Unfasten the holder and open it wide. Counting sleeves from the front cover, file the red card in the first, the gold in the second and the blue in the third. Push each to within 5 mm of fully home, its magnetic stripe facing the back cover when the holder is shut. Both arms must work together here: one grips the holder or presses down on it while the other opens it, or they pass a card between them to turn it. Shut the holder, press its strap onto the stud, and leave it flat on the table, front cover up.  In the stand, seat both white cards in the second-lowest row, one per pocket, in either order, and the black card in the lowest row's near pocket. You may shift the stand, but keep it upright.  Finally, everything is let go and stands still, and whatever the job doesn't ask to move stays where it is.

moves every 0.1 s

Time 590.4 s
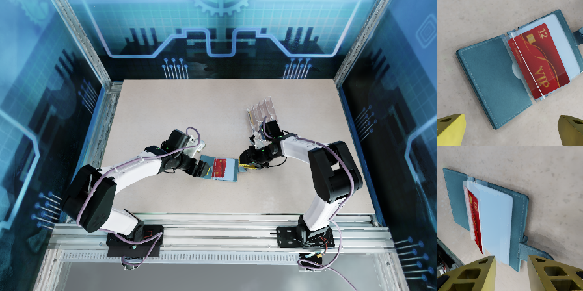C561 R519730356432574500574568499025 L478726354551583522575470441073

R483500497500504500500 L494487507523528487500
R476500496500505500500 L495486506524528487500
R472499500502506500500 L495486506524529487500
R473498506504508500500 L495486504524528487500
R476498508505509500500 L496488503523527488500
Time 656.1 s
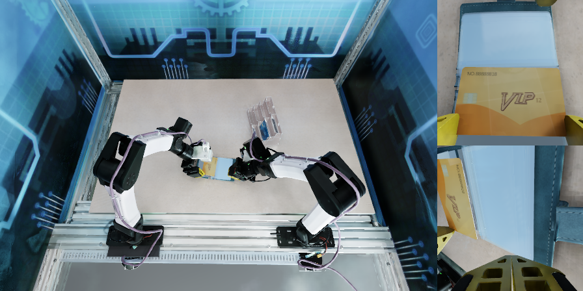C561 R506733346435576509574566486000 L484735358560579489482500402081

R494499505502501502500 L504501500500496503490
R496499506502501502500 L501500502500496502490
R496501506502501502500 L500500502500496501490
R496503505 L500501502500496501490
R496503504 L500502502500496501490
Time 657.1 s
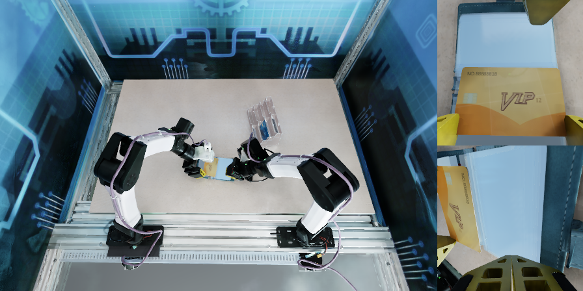C561 R504735348434574511573567488000 L485735358559580489483499401081

R501505498 L500504501500497501490
R502505497 L500504501500497501490
R503505497 L499504501500497501490
R503505497 L499504500
R503505497 L500503497
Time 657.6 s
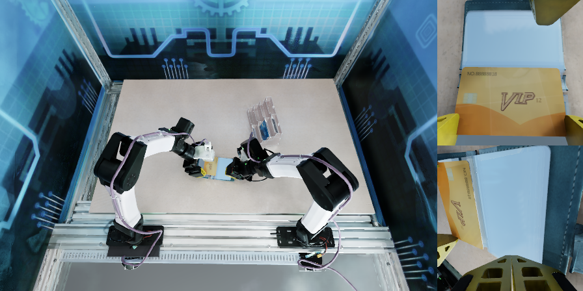C561 R504735348433574511573568489000 L485736359558581492486500401081

R503505496 L500503497
R503506496 L499502496
R503506495 L499502496
R504505495 L499502496
R504505495 L499502496
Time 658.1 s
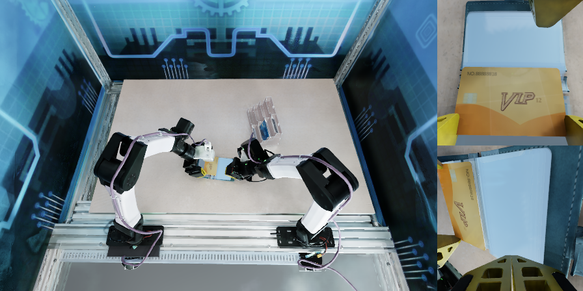C561 R503736348432573513572569489000 L485736359559580492486500401081

R504505495 L499502496
R504505495498500498500 L499502496
R503505495498500498500 L498499497
R503504495497500498500 L498496497
R503504495497500498500 L498496497
R503504495497500498500 L499496498
R503504496 L497496501500499501490
R503504496 L495497503500498501490
R503504496 L494497504
R502504496 L495498504
R503504496 L495500504
R503504496 L496500503
R503504496 L495500503
R503504496 L495500502
R503504496 L495500502
R502504496 L495500502
R503504496 L495500502
R503504496 L496500502
R503504496 L496500502
R503504496 L496499503
R503504496 L496499503
R502504496 L497500503
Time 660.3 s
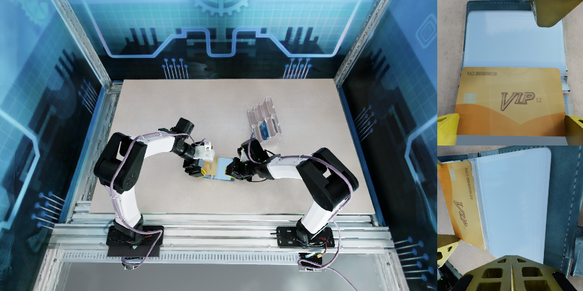C561 R503736348432572513571569488000 L485736360559580492487500401081

R502503496 L497500502
R502503496
R502503496
R502503496
R502503496 L497499502500499501490
R502503496 L495499504499498500490
R502503496 L496499503
R502503496 L500498502
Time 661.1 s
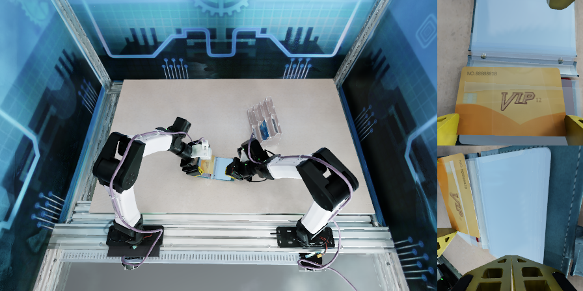C561 R503736348432572513571569488000 L481737361556582495491500400081

R502503496 L507496499500502497490
R502503496 L509496498500502496490
R502503496 L509496498500502496490
R502503497 L510495498500502496490
R502503496 L509496498500502496490
R502503496 L508496498500502496490
R502503497 L508496499500502496490
R502503497 L507496499500502497490
R502503497 L506497499500501497490
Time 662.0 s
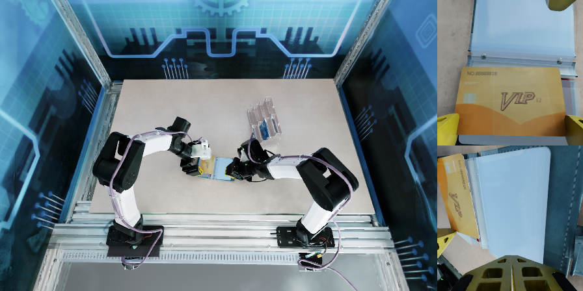C561 R503736348432572513571569488000 L482737361558582494491499400081

R502503497 L505497500
R502503497 L504498500
R502503497 L502499501
R502503497 L501499502
R502503497 L501499502
R502503497 L500499502
R502503497
R502503497
R502503497 L500501501
R502503497
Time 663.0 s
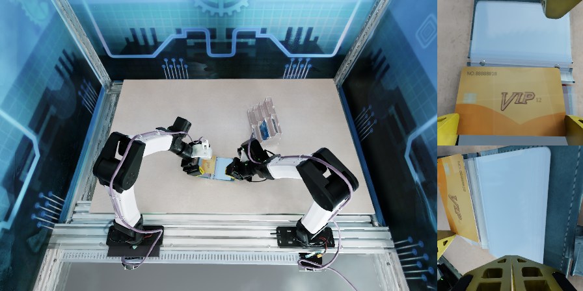C561 R503736348432572513571569488000 L483736361559581493490499400081

R502503497
R502503497
R502503497
R502503497
R502503497 L499502499
R502503497
R502503497
R502503497
R502503497
R502503497
R502503497 L500501498500501501490
R502503497 L501502498
R502503497 L501502498
R502503497 L500502499
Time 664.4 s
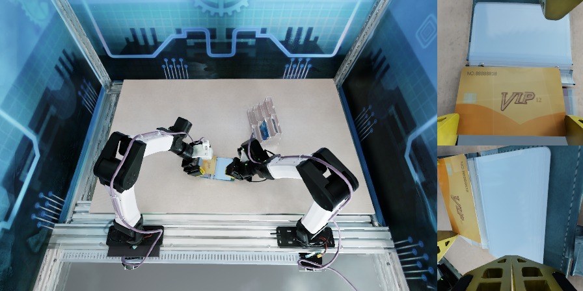C561 R503736348432572513571569488000 L483736361559580493490499401081

R502503497
R502503497
R502503497
R502503497
R502503497
R502503497
R502503497
R502503497
R502503497 L502500498501501500490
R502503497 L504500496500502500490
R502503497 L506500494500503500490
R502503497 L505500495
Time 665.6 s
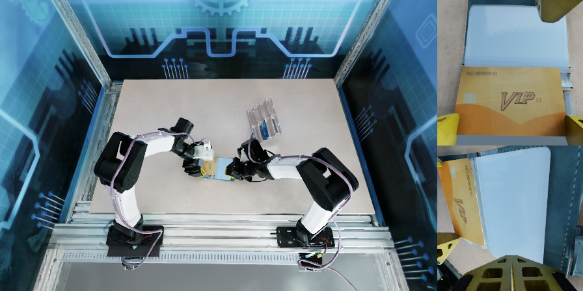C561 R503736348432572513571569488000 L485737360558581492488499401081

R502503497 L502500497
R502503497 L501500498
R502503497
R502503497
R502503497
R502503497
R502503497
R502503497
R502503497
R502503497
R502503497 L501499498
R502503497 L501498498
R502503497 L501498498
R502503497 L501497498
R502503497 L501497499
R502503497 L501497499
R502503497 L501497499
R502503497 L501497499
R502503497 L501497499
R502503497 L501497499
R502503497 L501497499
R502503497 L501498499
R502503497 L501498499
R502503497 L501498499
R502503497 L501497499
R502503497 L501497499
R502503497 L501497499
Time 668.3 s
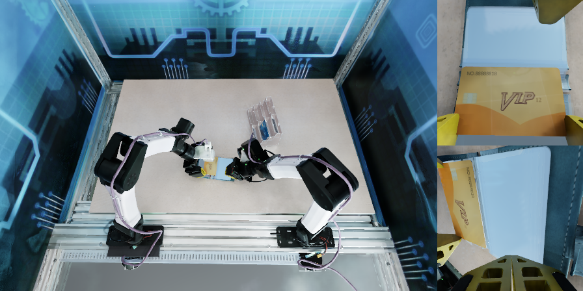C561 R503736348432572513571569488000 L485736359558581492487500401081

R502503497 L501498499
R502503497 L501498500
R502503497 L501498500
R502503497 L501498500
R502503497 L501498500
R502503497 L501498499
R502503497 L501498500
R502503497 L501498500
R502503497
R502503497
R502503497
R502503497
R502503497
R502503497
R502503497
R502503497
R502503497 L503499499500501498490
R502503497 L504499497500502497490
R502503497 L504500497500502497490
R502503497 L504499497500502497490
R502503497 L504499497500502497490
R502503497 L504499497500502497490
R502503497 L504500497500502497490
R502503497 L504499497500502497490
R502503497 L504499497500502497490
R502503497 L504500497500502497490
R502503497 L501500499500500497490
R502503497 L499500501
R502503497 L498500500
R502503497 L498500500
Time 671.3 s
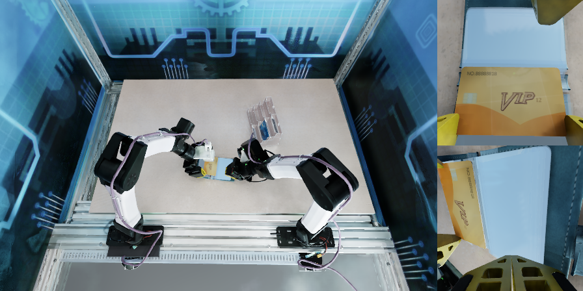C561 R503736348432572512571569488000 L485736359558581492487500401081

R502503497 L498500500
R502503498 L497501500
R502503498 L497501501
R503503498 L498501501
R503503499 L498500503
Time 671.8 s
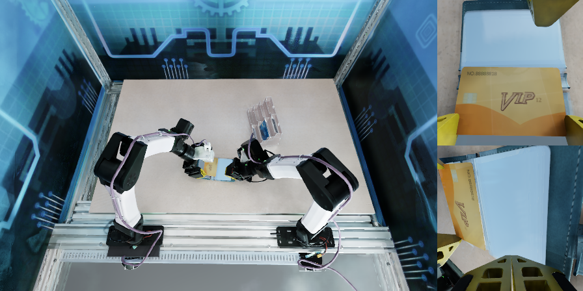C561 R503736348432572511571569488000 L485736358559580490486499401081

R503503500 L498500504
R503503500 L498500504
R503503500 L499500503
R503503500 L499501502
R503503500 L499503501
R503503500 L499503501
R503503500 L499502501
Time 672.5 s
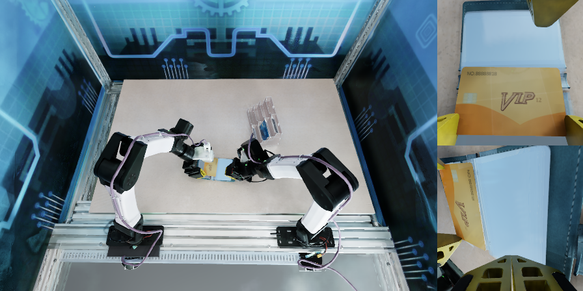C561 R503736348432572511571569488000 L485736358560579490486499401081

R503503500 L497502503501498501490
R503503500 L495502505501497502490
R503503500 L493502507501496502490
R503503500 L493502506501496502490
R503503500 L493502506501496502490
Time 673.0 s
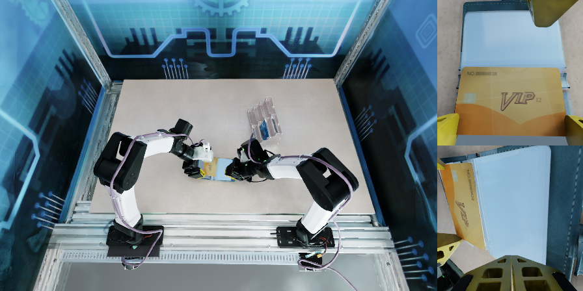C561 R503735348431572511571569488000 L485736358561578490486499401081

R503503500 L494502506501497503490
R503503500 L494502506501497503490
R503503500 L494502506501497503490
R503503500 L494502506501497503490
R503503500 L494502506501497503490
R503503500 L495502505501497503490
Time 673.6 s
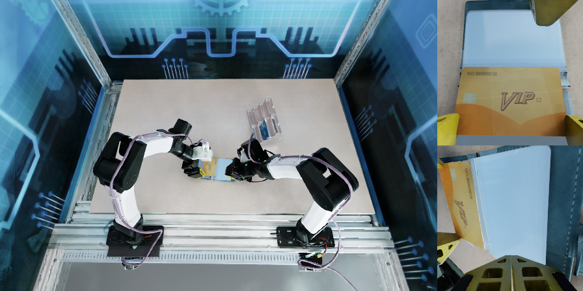C561 R503736348432572511571569488000 L484736358562578491487498401081

R503503500 L496502505501498503490
R503503500 L496502505501498503490
R503503500 L496502505501498503490
R503503500 L496502505501498503490
R503503500 L496501505501498503490
R503503500 L497501505501498503490
R503503500 L497501504502498503490
R503503500 L499501503
R503503500 L502500499
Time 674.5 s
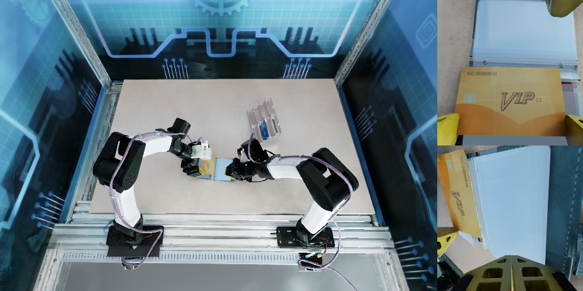C561 R503736348432572511571569488000 L482737361560580494492498400081

R503503500 L503499497501503500490
R503503500 L503499496501503499490
R503503500 L503499497501503499490
R503503500 L503499497
R503503500 L502500497
R503503500 L502500497
R503503500 L502500497
R503503500 L502500497
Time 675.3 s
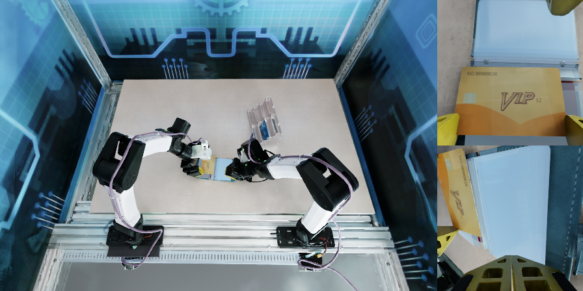C561 R503736348432572511571569488000 L482737361559580494491500400081

R503503500 L502500497
R503503500 L502500498
R503503500 L501500498
R503503500
R503503500
R503503500 L500498498
R503503500 L500496497500501500490
R503503500 L500494496
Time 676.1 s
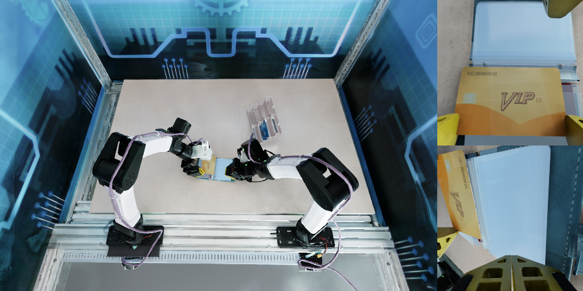C561 R503736348432572511571569488000 L483736361560580494489501401081

R503503500 L499494495501502501490
R503503500 L501496494
R503503500 L503499492
R503503500 L501502492498500502490
R503503500 L501504492497499502490
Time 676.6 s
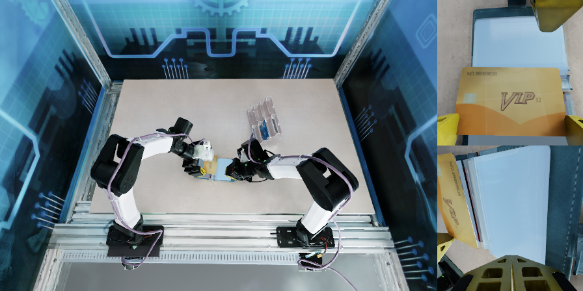C561 R503736348432572511571569488000 L485734360561579495486504401081

R503503500 L501504492497498502490
R503503500 L500504493497498502490
R503503500 L499506493497498502490
R503503500 L496508495496497502490
R503503500 L495509496496497502490
R503503500 L495509496496497502490
R503503500 L495510496496497502490
R503503500 L495511496496497502490
R503503500 L495511496496497502490
R503503500 L496510496496497502490
R503503500 L495511496496497502490
R503503500 L495511496496497502490
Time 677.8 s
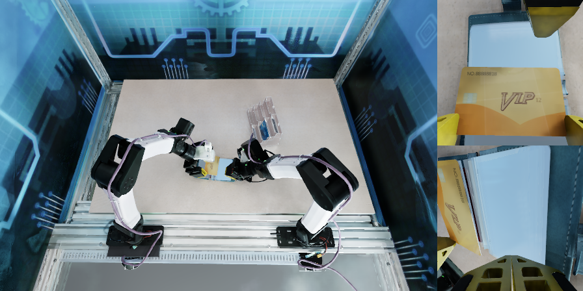C561 R503736348432572511571569488000 L486734358561579494485504401081

R503503500 L496510496496497502490
R503503500 L496508497497497502490
R503503500 L497506499498498502490
R503503500 L498506500
R503503500 L498504501
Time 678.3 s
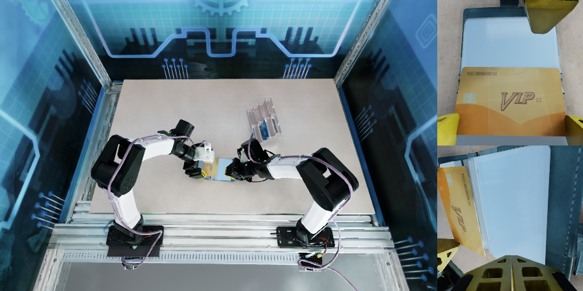C561 R503736348432572511571569488000 L486735357560580493487501401081

R503503500 L498504501
R503503500 L498503501
R503503500 L499501501
R503503500
R503503500
R503503500
R503503500 L499501501
R503503500 L499502501
R503503500 L499502501
R503503500 L499502501
R503503500 L499502501
R503503500 L499502501
R503503500 L499502501
R503503500
R503503500
R503503500
R503503500
R503503500
R503503500
R503503500
R503503500
R503503500
R503503500
R503503500 L500497500
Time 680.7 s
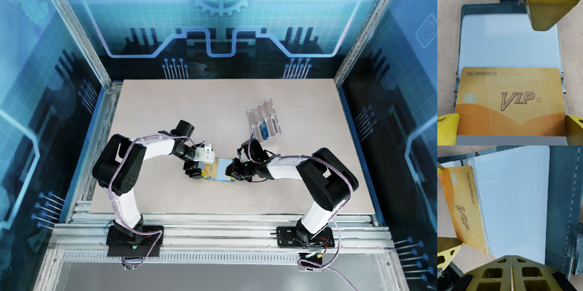C561 R503736347432572511571569488000 L486736357560580493487500401081

R503503500 L500494500
R502503500 L500494500
R503503500 L499495500
R503503500 L497495503500499500490
R503503500 L495495505501498500490
R503503500 L496495504
R502503500 L494495505500498500490
R503503500 L492495507500497500490
R503503500 L492495507500497500490
R503503500 L493497507500497500490
R503503500 L495498505
R502503500 L496499504
R503503500 L496500504
R503503500 L496500503
R503503500 L496501504
R503503500 L496500504
R503503500 L496500503
R503503500 L496500504
R503503500 L496500504
R502503500 L496500503
R503503500 L496500503
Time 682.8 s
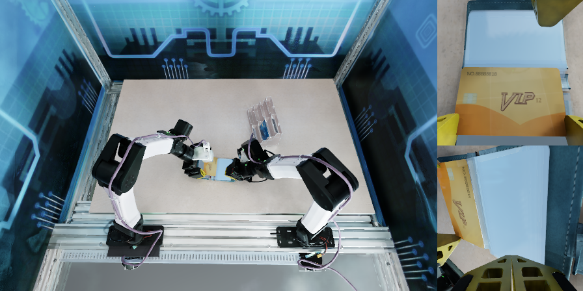C561 R503736347432572511571569488000 L485736358560579493489500401081

R502503500 L497500502
R502503500 L497500502
R503503500
R503503500 L505495497
R503503500 L506495496500502498490
R503503500 L506495496
R503503500 L505495496
R503503500 L504495498
R503503500 L504495498
R502503500 L504495498
R503503500 L504495498
R503503500 L504495498
R503503500 L504495498
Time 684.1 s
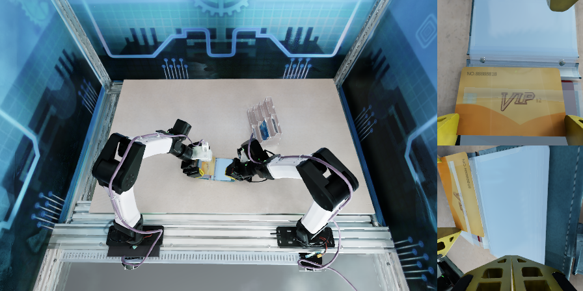C561 R503736347432572511571569488000 L482738360558581495491501400081

R503503500 L503495499
R503503500 L503496500
R503503500 L502496501
R503503500 L501496501
R503503500 L501497501
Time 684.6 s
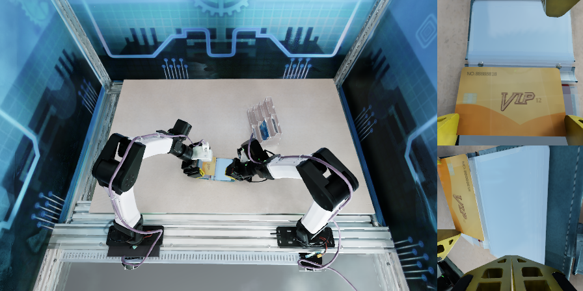C561 R503736347432572511571569488000 L483737360559581495490501400081

R503503500 L500498501
R503503500
R502503500
R503503500
R503503500 L500499500
R502503500 L501498499
R503503500 L501498499
R503503500
R503503500
